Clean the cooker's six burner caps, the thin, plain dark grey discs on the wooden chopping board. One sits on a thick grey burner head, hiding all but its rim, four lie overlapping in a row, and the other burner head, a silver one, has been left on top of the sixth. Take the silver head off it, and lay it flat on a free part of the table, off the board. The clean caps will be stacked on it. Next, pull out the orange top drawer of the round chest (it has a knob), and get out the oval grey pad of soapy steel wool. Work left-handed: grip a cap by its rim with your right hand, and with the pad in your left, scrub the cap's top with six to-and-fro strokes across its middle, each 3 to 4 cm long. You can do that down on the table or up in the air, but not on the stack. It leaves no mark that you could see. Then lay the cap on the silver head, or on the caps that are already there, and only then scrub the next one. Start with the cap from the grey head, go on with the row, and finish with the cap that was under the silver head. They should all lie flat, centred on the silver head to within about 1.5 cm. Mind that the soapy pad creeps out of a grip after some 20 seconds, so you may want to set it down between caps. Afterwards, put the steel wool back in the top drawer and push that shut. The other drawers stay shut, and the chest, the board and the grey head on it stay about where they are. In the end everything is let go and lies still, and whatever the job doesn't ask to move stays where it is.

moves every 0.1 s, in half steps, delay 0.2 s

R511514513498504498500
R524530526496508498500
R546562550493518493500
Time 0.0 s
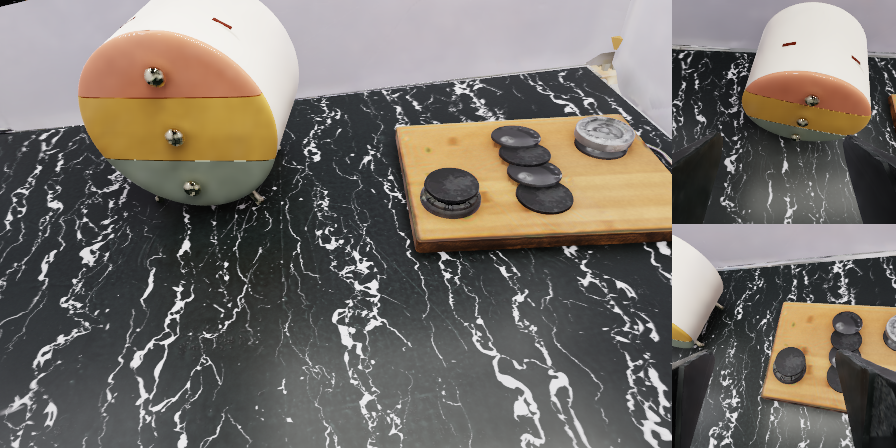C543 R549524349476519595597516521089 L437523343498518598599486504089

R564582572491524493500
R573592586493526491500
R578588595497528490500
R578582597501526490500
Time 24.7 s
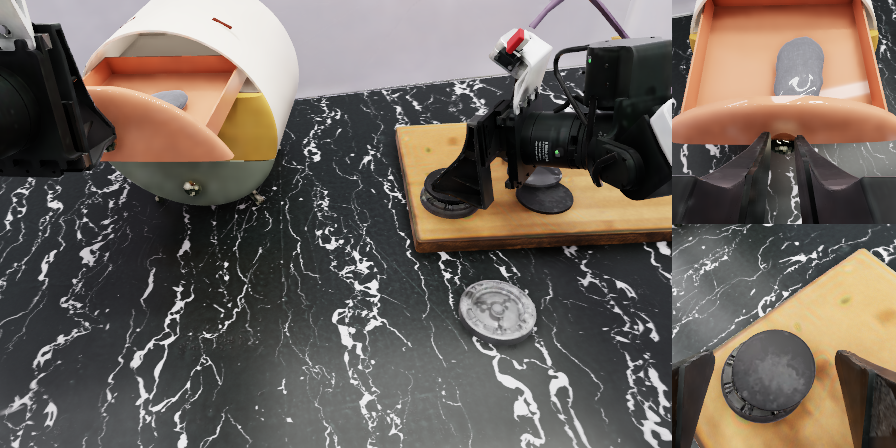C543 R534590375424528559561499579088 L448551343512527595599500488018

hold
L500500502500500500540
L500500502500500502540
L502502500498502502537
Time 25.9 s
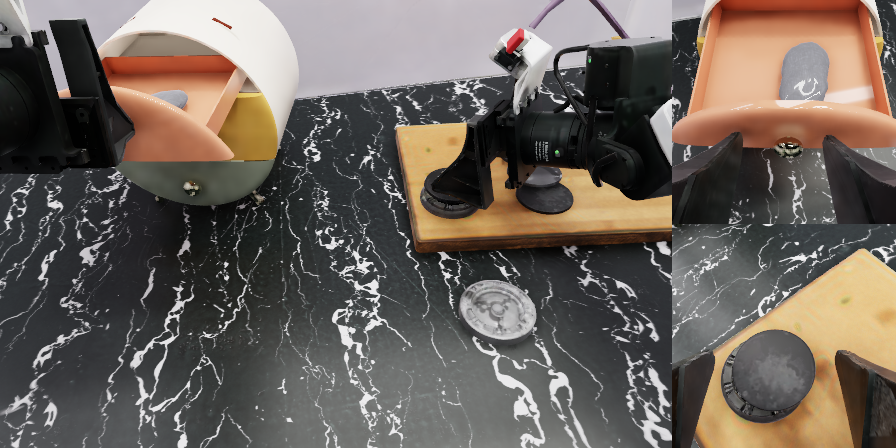C543 R534590375424528559561499579088 L447551343510526596599500490060

L499468466498500500515
L497426470474500502511
L498384482453498504500
L508384529433504506500
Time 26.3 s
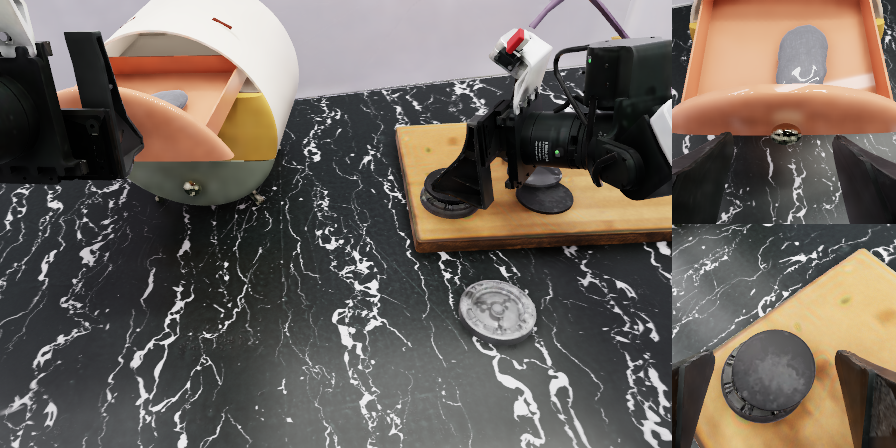C543 R534590375424528559561499579088 L447552341511531594599501488074

L517436556415510513500
L522532576406520518500
L527582581408526518500
L521612542422526516500
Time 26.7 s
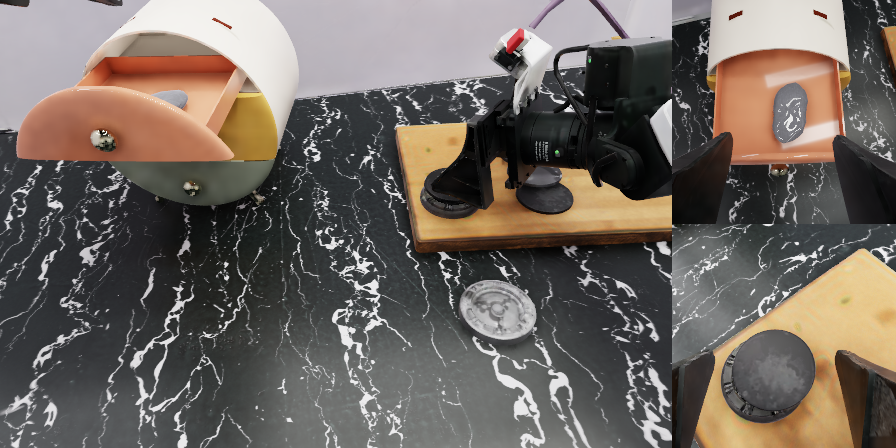C543 R534590375424528559561499579088 L451526352513548587599499486074

L511612509435520513500
L500602476451514512500
L494578471463508509500
L492544481481506506500
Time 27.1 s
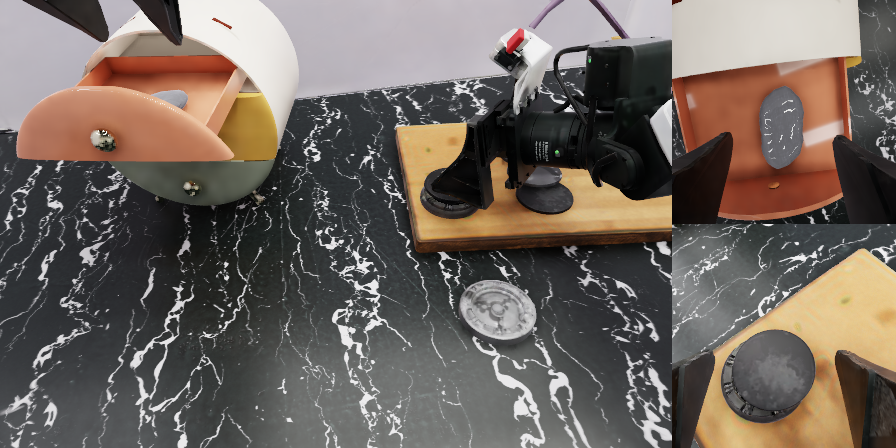C543 R534590375424528559561499579088 L455543364516578560597499477074

L491526487490504505500
L491518491494502503500
L491516491494502503500
L493516491494502503500
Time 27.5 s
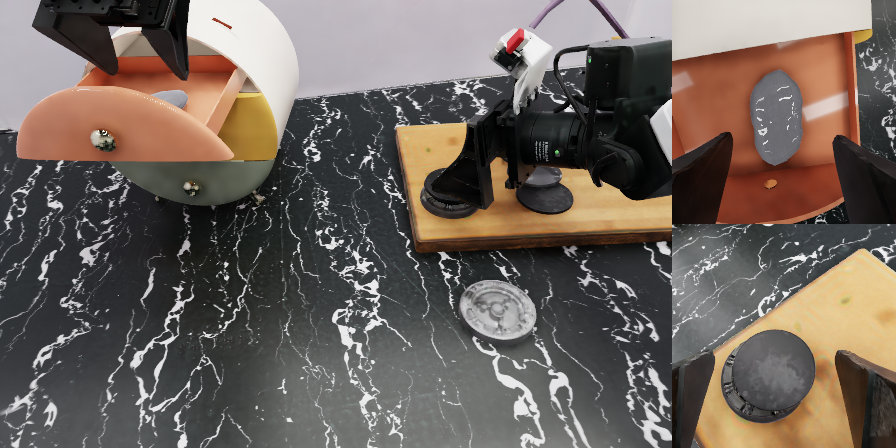C543 R534590375424528559561499579088 L455548362515584552597498475074

L491516493494502503500
L493514493494500503500
L494510496
L498506498
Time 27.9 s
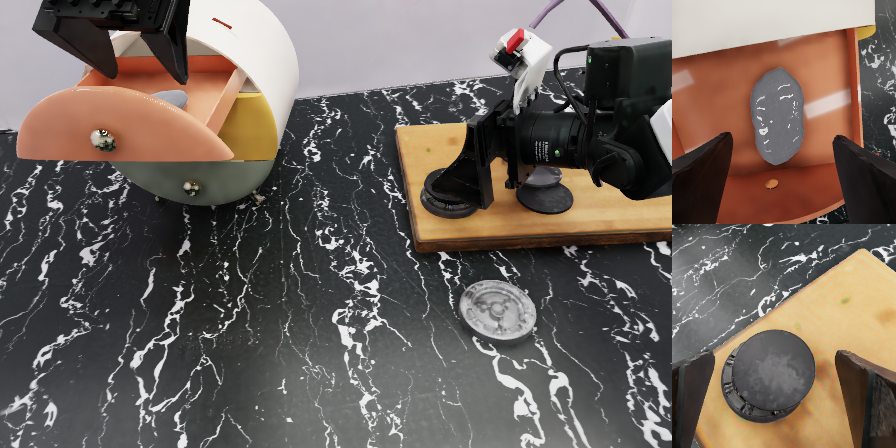C543 R534590375424528559561499579088 L455549362515585551597499474074

L500504498
L500504500
hold
hold
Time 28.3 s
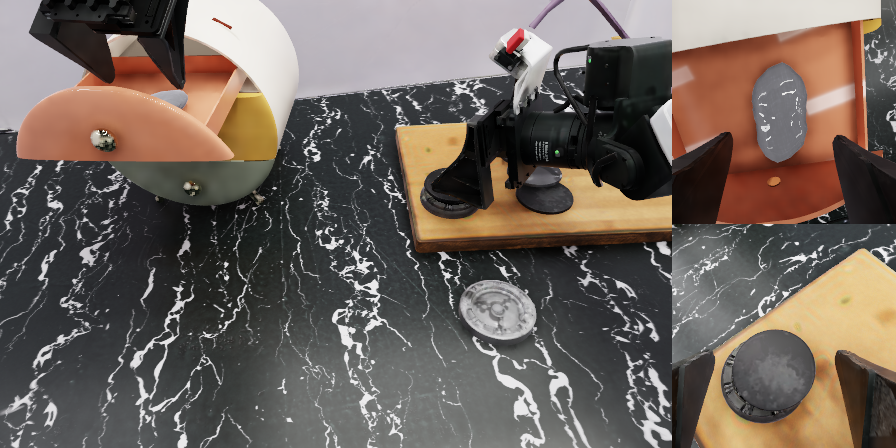C543 R534590375424528559561499579088 L454550361514585550597499474074

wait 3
L501506510502502500500
L500512520
L500524522
L502532522
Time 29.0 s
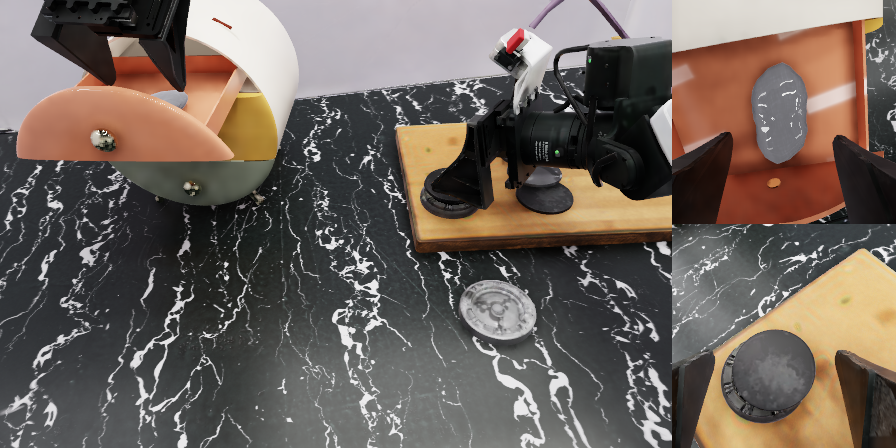C543 R534590375424528559561499579088 L454551361514586549597499474074

L500534518
L502528518508502497500
L502506518510502495500
L502484520514502495500
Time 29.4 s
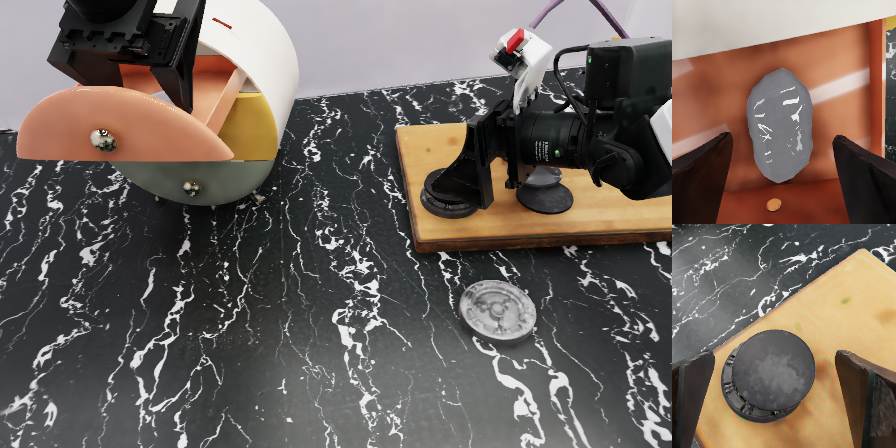C543 R534590375424528559561499579088 L454559362513589545596499473074

L503480514512502497500
L503482508510502497500
L501482508510502497500
L501482508508502497500
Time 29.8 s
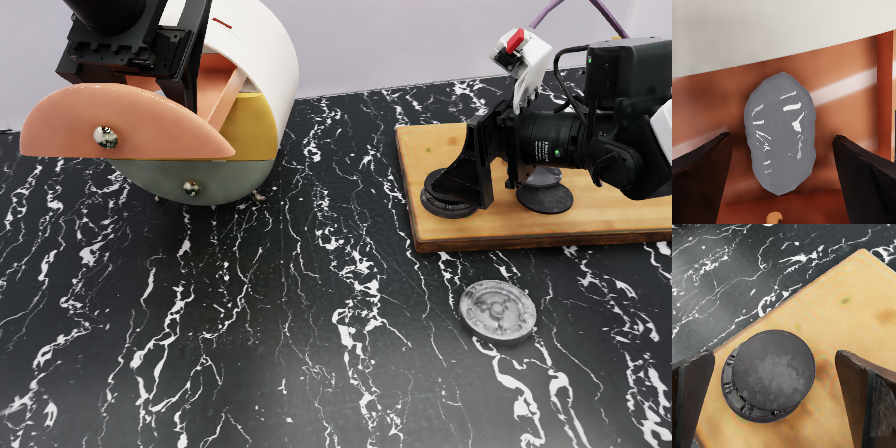C543 R534590375424528559561499579088 L454560363514588546596499473074

L502482504508500497500
L502484504506500497500
L502484502506500497500
L502484502
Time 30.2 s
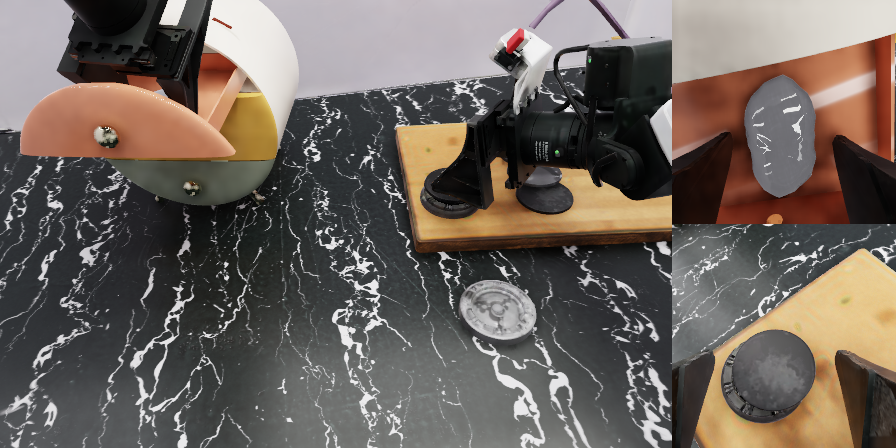C543 R534590375424528559561499579088 L454560364514587547596499472074

L500486500
L500492500
hold
hold
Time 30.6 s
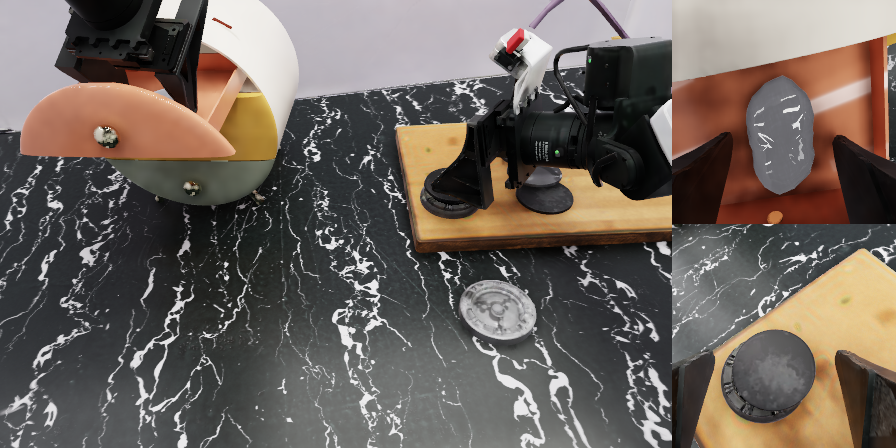C543 R534590375424528559561499579088 L455558364515586549596499472074

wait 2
L502506502
L502512504
L502510504
L502512502
L500508500
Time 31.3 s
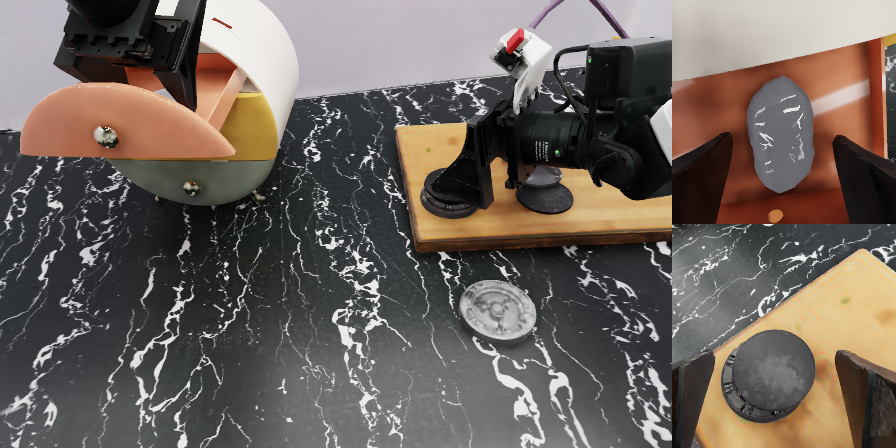C543 R534590375424528559561499579088 L455558364516585550596499472074

L500508500
L500508500
L500508500
L500508500
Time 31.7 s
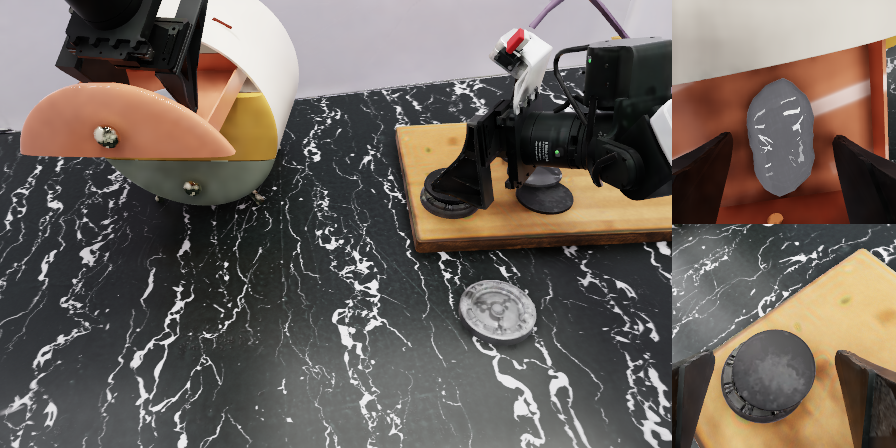C543 R534590375424528559561499579088 L455559364516585550596499472074

L500506500
hold
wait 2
L500504500498500500460
L500506500498500500460
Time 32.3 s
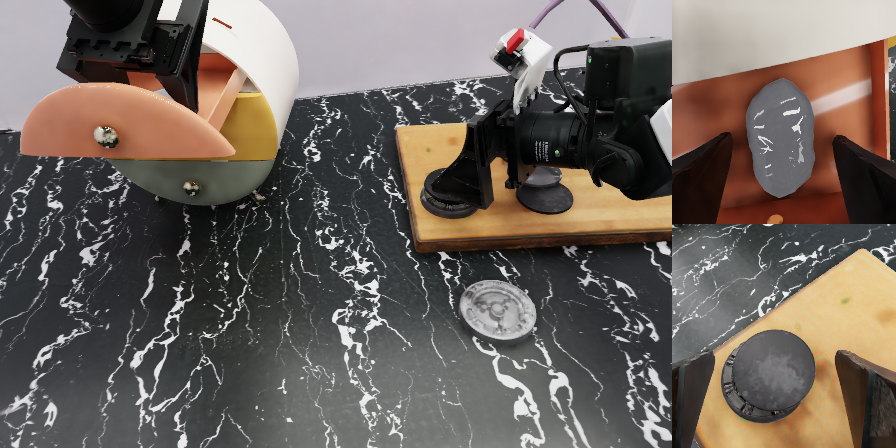C543 R534590375424528559561499579088 L455559364516585550596499472074

L500504500498500500460
L500504500500500502487
L500506500500500502489
L500506500498500502489
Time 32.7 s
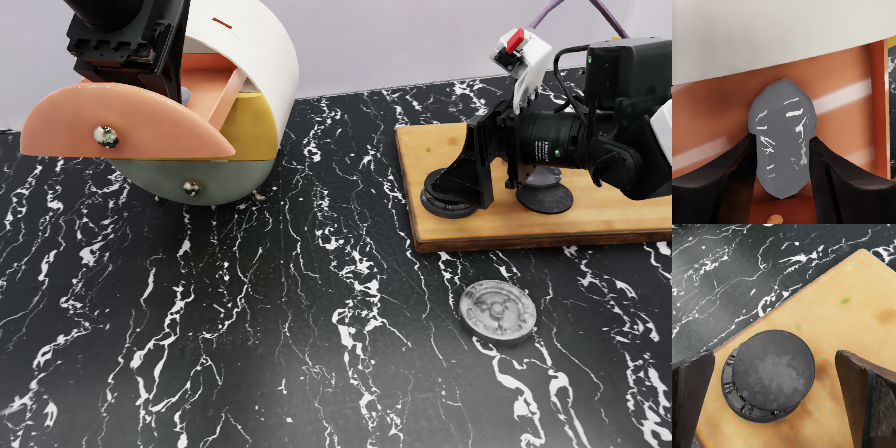C543 R534590375424528559561499579088 L455559364516585550596498472036

L500504500500500500489
hold
L500484496
L499464492
L499432492508500499490
L501404492516500495490
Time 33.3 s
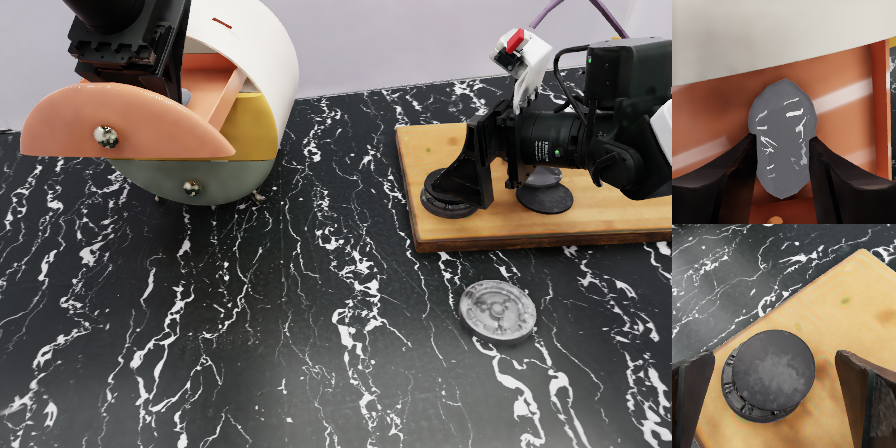C543 R534590375424528559561499579088 L455559364516585549596498472036

L537406485521512494490
L573416470523524492490
L618434456521540490490
L657446447521552490490
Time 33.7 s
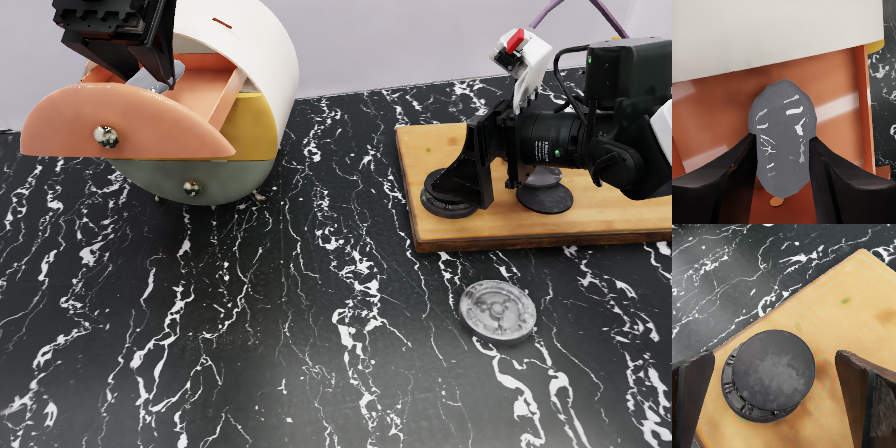C543 R534590375424528559561499579088 L456551365517582554596499471036

L669474444519562490490
L665500442515566491490
L632542429508574497490
L607562419508580499490
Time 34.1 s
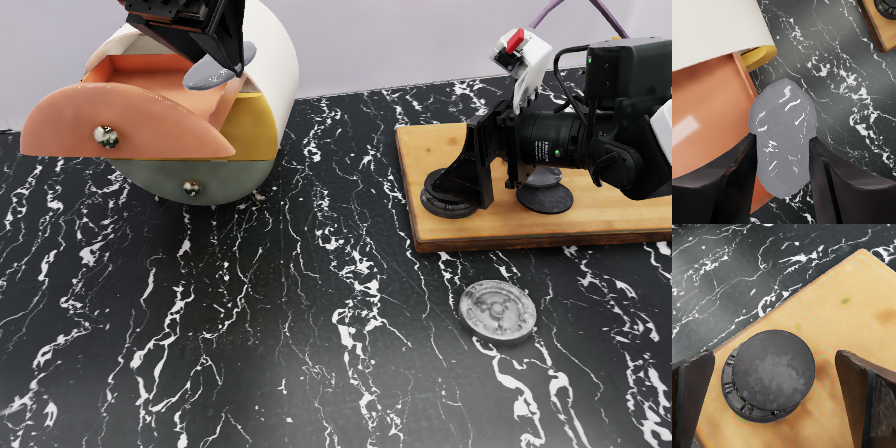C543 R534590375424528559561499579088 L478547356534578553586498448036

L570586410506584502490
L550590406506584502490
L540592407506586502490
L538594407506588501490
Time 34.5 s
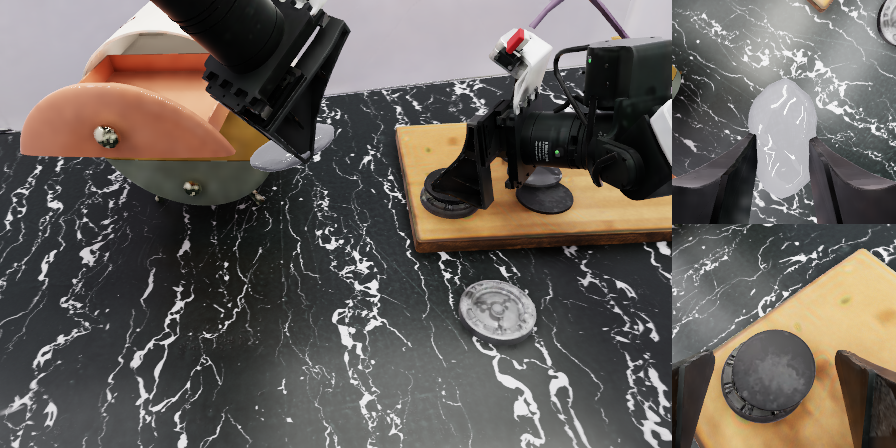C543 R534590375424528559561499579088 L492563342547582534562498421036

L538598409506588501490
L538602409504586500490
L534586429504570498490
L530574448504556496490
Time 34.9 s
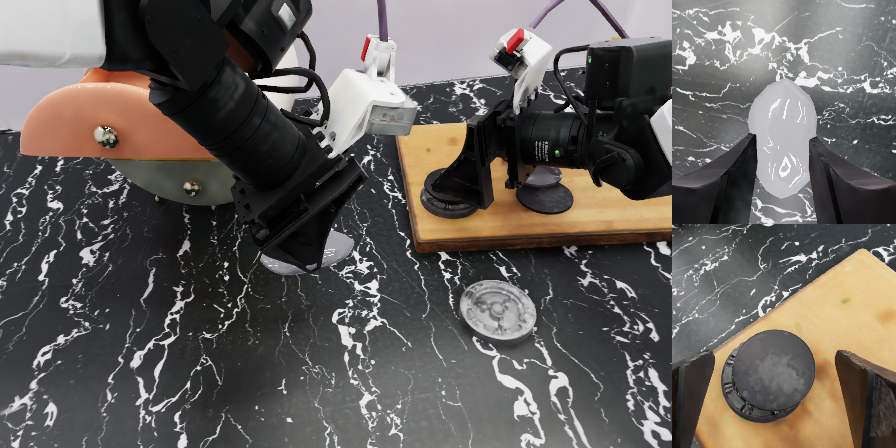C543 R534590375424528559561499579088 L494583326550586511528496404036

L526568472502538494490
L520574482500528496490
L517572485498518496490
L517568487498514496490
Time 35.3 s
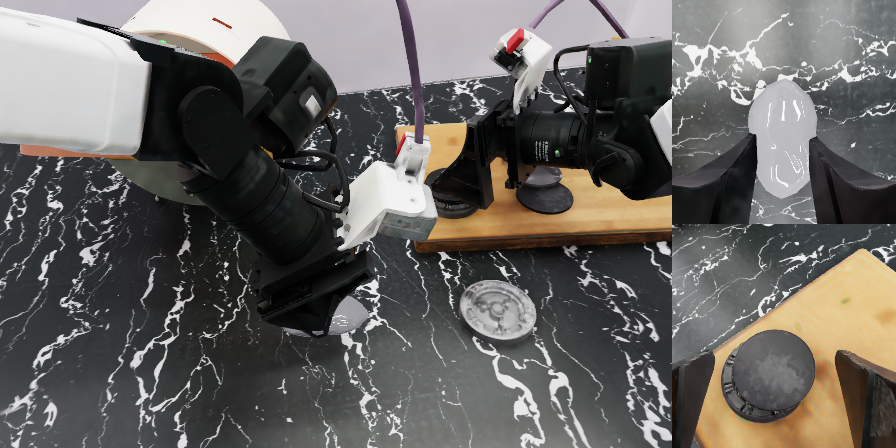C543 R534590375424528559561499579088 L496594319551586500504498400036

L517542491499510494490
L519522494499508494490
L517508493499508494490
L515504491497506494490
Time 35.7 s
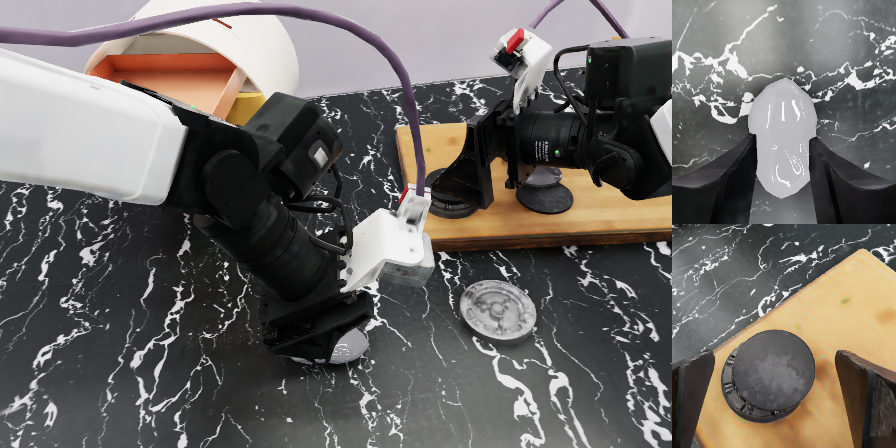C543 R534590375424528559561499579088 L496604318550587498499498400036

L511506487494506496490
L509506485494506498490
L505508484494506499490
L503508486494504499490
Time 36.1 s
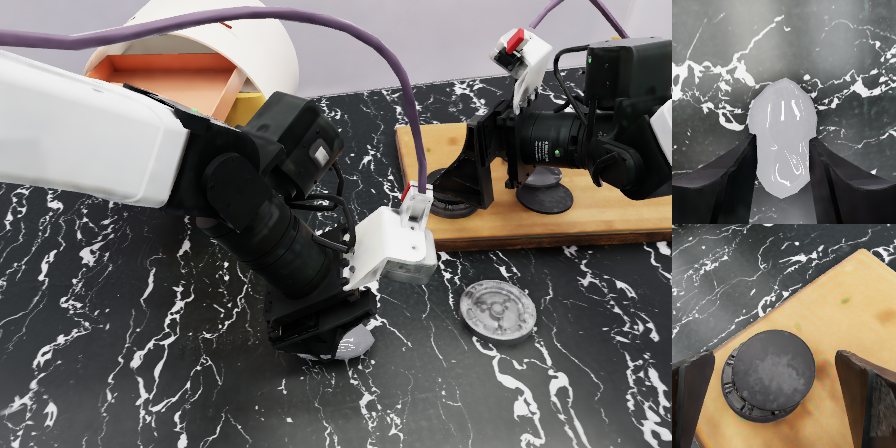C543 R534590375424528559561499579088 L497603319552585499498500400036

L501504492
L498502496
hold
L496500500
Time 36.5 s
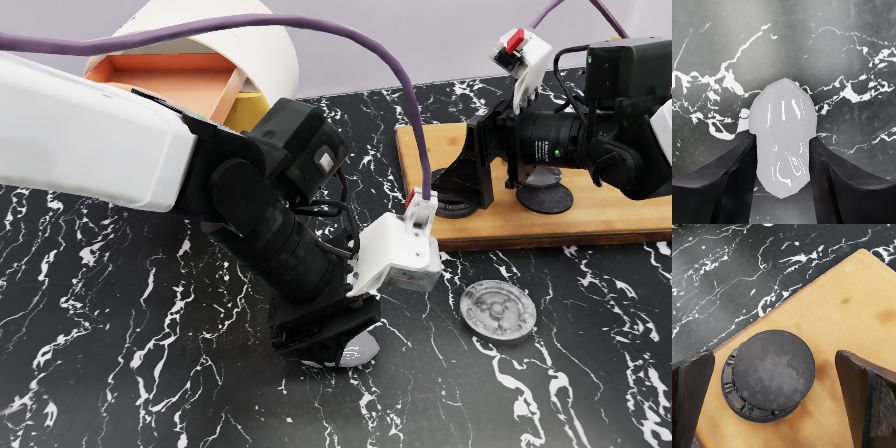C543 R534590375424528559561499579088 L498604317553585496496498400036

L496500500
L496500500
L496500500
L496500500
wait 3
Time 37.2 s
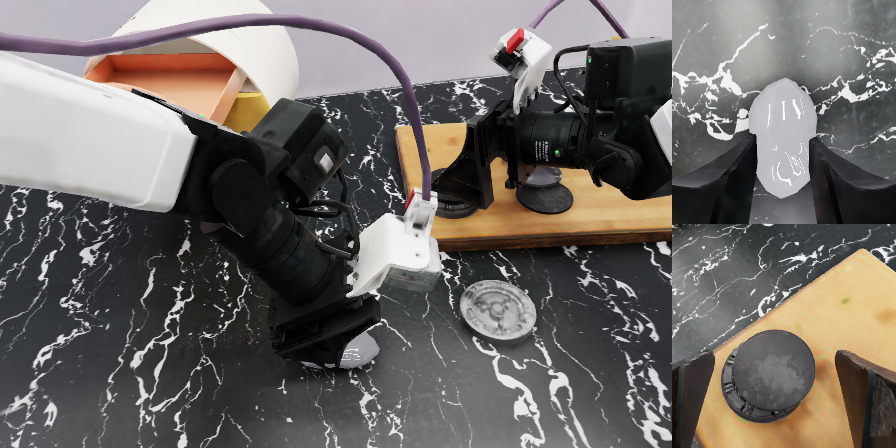C543 R534590375424528559561499579088 L498604317553585496496497400036

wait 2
L500502502
L500504502
L500504502502500500539
L500502502502500500539
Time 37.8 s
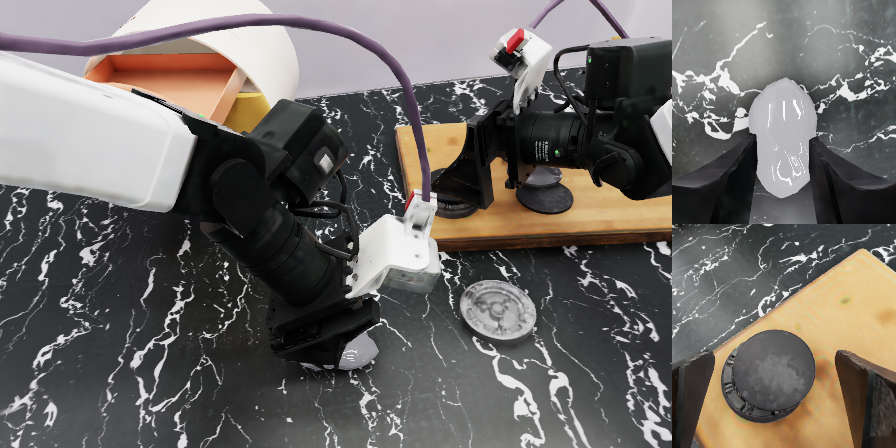C543 R534590375424528559561499579088 L498604316553585495496497400036

L500504500502500500532
hold
L494492501501500484500
L488480505501500468500
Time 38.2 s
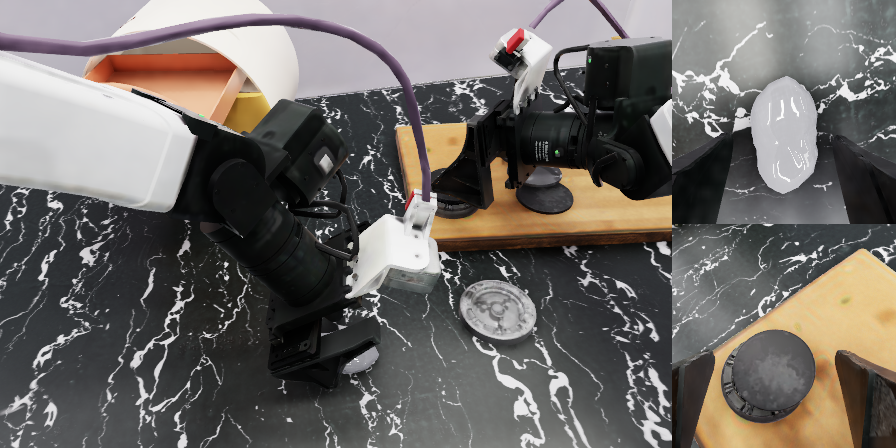C543 R534590375424528559561499579088 L498604316553585495496497400074

L492470503501500440500
L499458510501498420500
L515456511504502406500
L529456510504504402500
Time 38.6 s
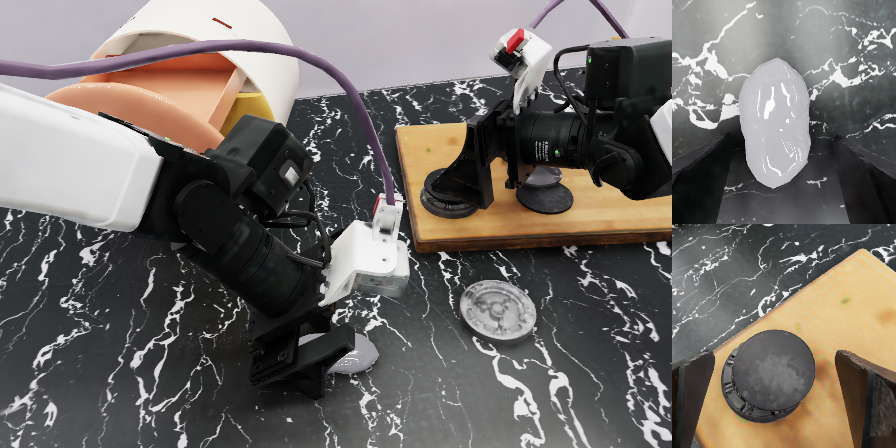C543 R534590375424528559561499579088 L494606315563578494497494400074

R498512502 L533458511506506410500
R494526501 L531460509505506418500
R494534501 L531462509504506426500
R496548500 L523464508504504430500
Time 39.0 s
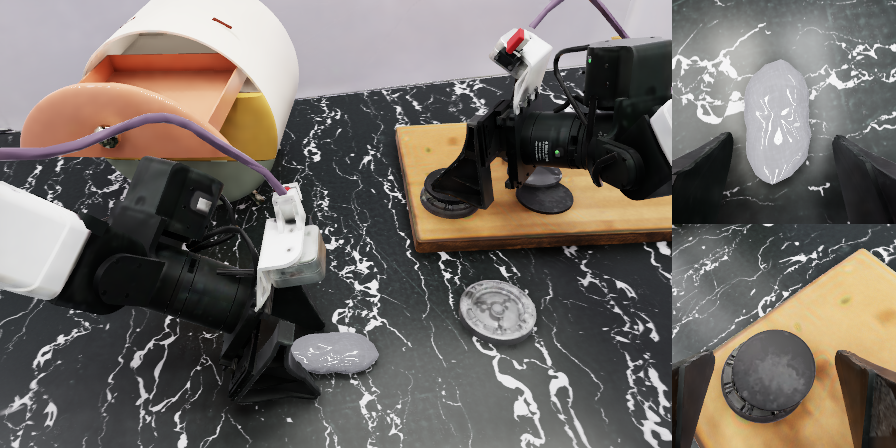C543 R534590375424528559561499579088 L493604315588547496498495400074

R498544498 L517472507503504444500
R500532500 L513480507504502456500
R498516502 L508488505502502472500
R500514502 L506496502501500484500
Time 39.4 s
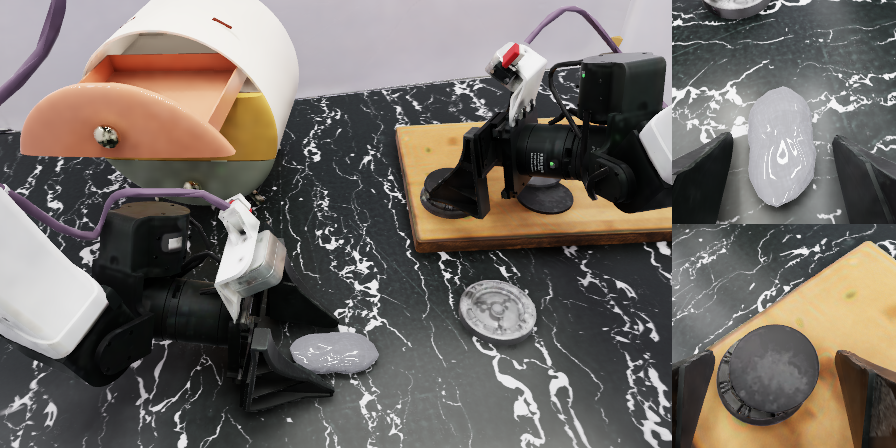C543 R533594375424528559561499579088 L496604316598519495495497400074

R500516500 L502496502499498492500
R500518500 L500496504
R500518498 L500496504
R500514498 L500496504
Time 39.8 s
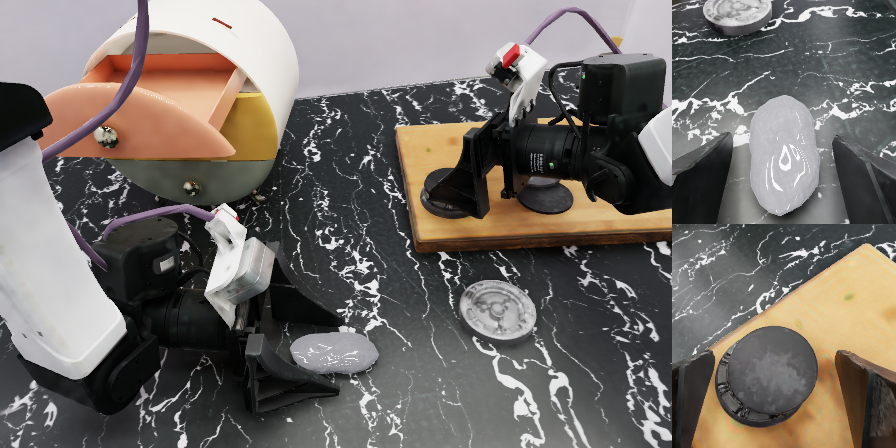C543 R533594375424527559561498579088 L497604316599510494494499400074

R500506498 L500496504
L500496504
L500496504
L500498502
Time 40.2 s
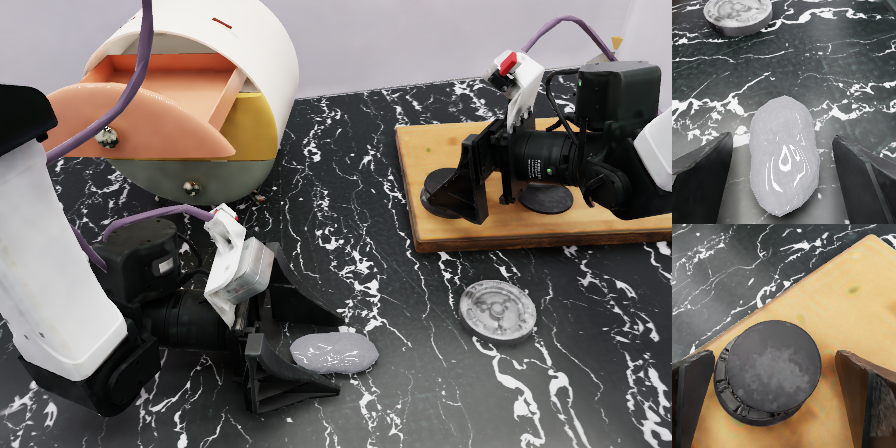C543 R533596375424528559561499579088 L497604316599510494494499400074

hold
hold
hold
hold
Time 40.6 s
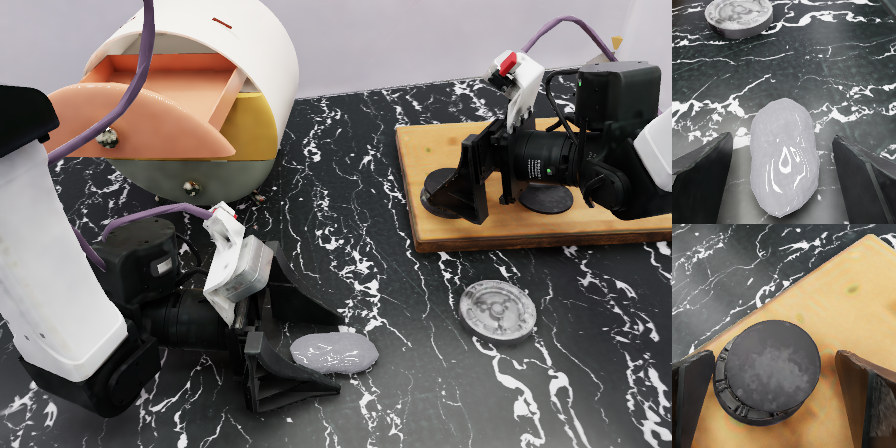C543 R533596375424528559561499579088 L497603316599509494494498400074

hold
L494506501500504500500
L490512499500508500500
L490512497500508500500
L496508496500508500500
L502506496498506502500
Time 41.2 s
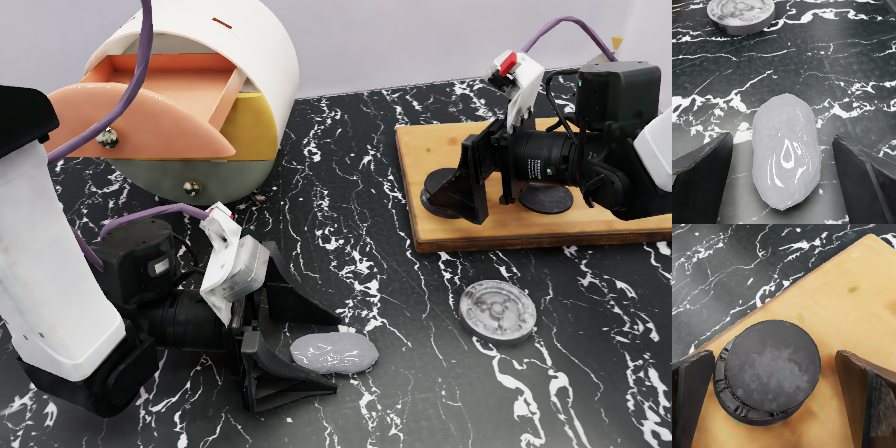C543 R533596375424528559561499579088 L496604316599509494495498400074

L502506496
L502506496498506502500
L502506496498506502500
L502506496
